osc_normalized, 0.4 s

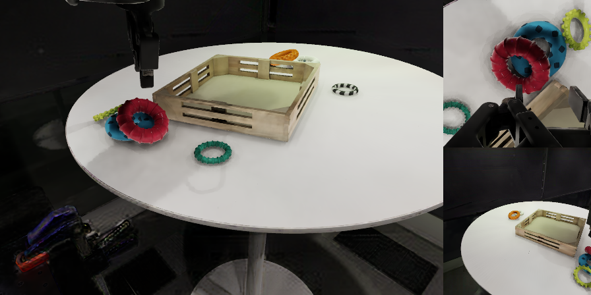R 404 161 117, -3 21 -98, 33 92 19, 52. Camera 171 -331 291, 54 65 -54, 76 -65 -4

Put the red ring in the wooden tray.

[-0.041, -0.023, -0.007, 0.093, 0.010, 0.129, -0.20]
